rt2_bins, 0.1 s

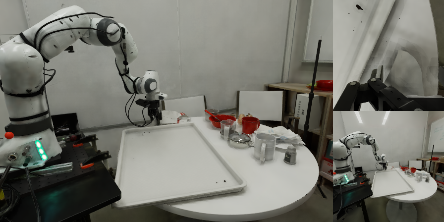R 623 270 21, 0 0 -100, -2 100 0, 81. Camera 63 -800 459, 50 82 -28, 84 -53 -5

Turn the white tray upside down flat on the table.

0 128 128 137 128 128 128 22
